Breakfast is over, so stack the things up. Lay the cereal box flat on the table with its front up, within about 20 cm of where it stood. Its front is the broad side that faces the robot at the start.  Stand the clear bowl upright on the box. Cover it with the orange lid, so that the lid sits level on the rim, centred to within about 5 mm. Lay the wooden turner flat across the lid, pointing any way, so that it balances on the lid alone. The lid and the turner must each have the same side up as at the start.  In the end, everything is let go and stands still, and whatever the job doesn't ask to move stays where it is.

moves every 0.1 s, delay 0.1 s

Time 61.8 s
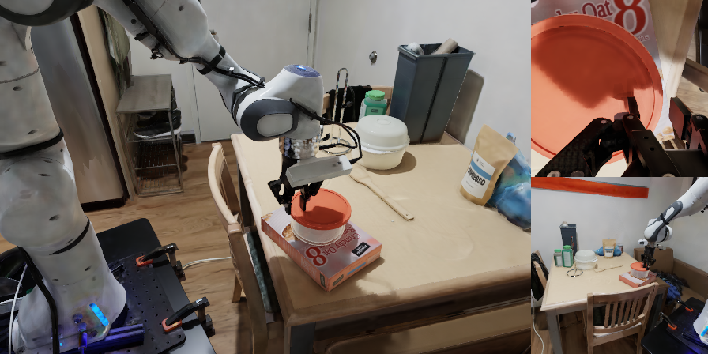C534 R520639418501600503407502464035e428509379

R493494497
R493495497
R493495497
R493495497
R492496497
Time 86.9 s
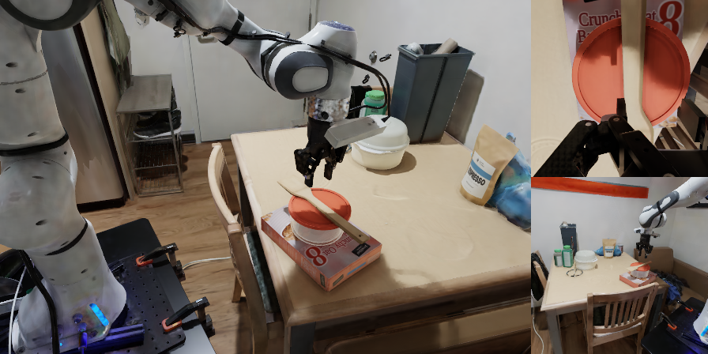C534 R532617421499600500416499445054e429510380

R484469496
R488483498
R492493500
R495500501
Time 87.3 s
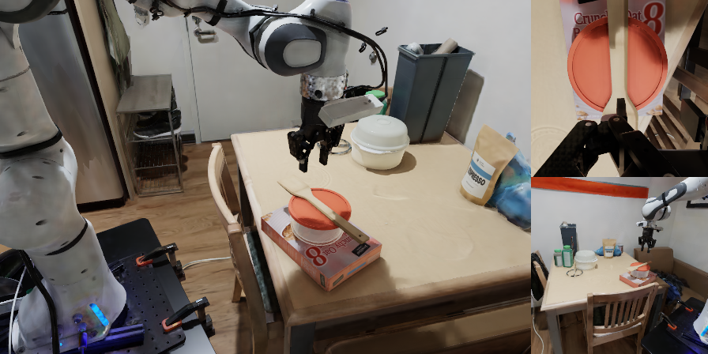C534 R529609420499600499416499445054e423508377

R497502502
R498502503
R500501503
R501500503
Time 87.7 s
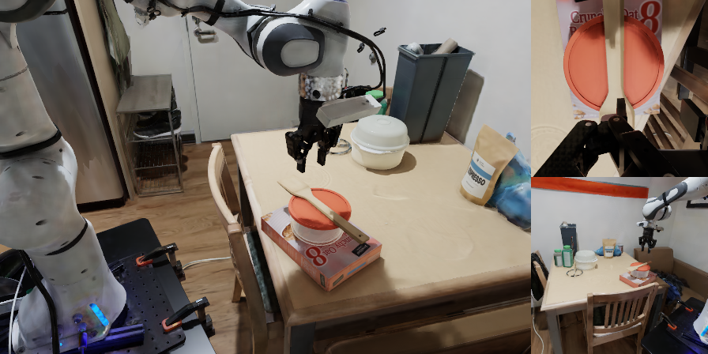C534 R528610420499600500416499445054e423507377

R501499502
R501499502
hold
hold
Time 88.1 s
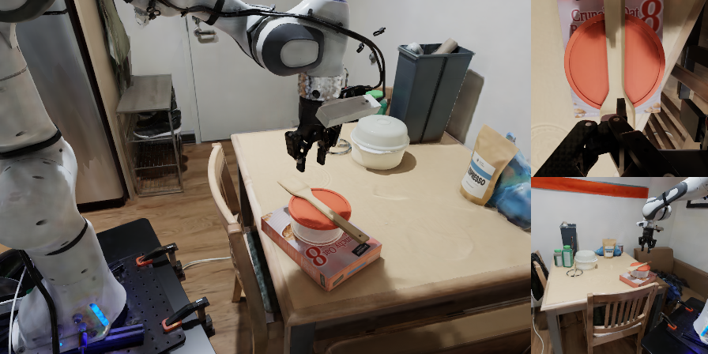C534 R528610420499600500416499445054e422507377

hold
hold
hold
hold
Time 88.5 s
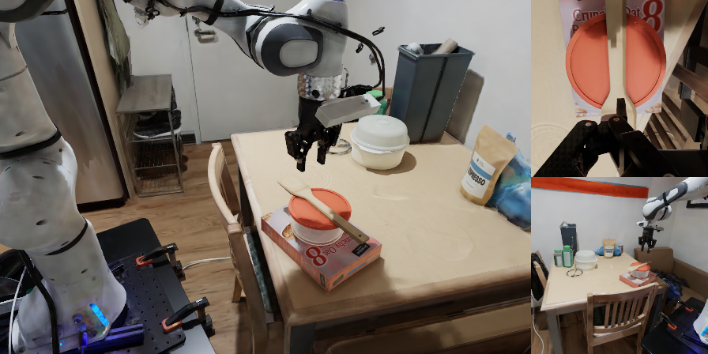C534 R528610420500600500416500445054e422507377

hold
hold
hold
hold
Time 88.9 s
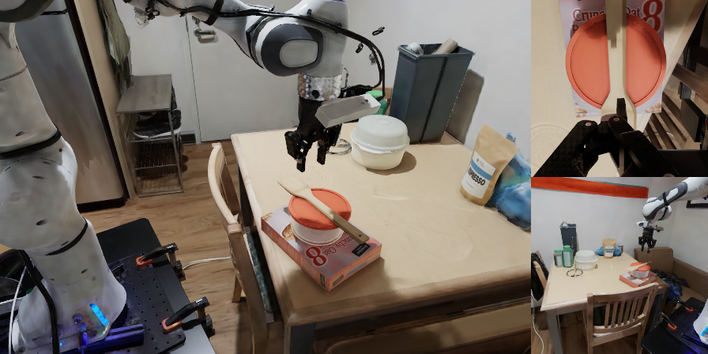C534 R528610420500600500416500445054e422507377

hold
hold
hold
hold
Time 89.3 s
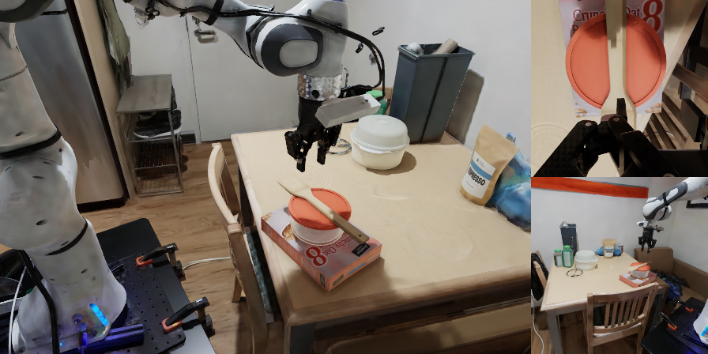C534 R528610420500600500416500445054e422507377

hold
hold
hold
hold
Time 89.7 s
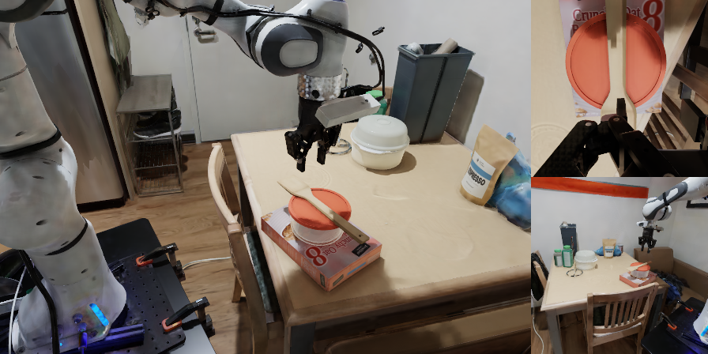C534 R528610420500600500416500445054e422507377

done
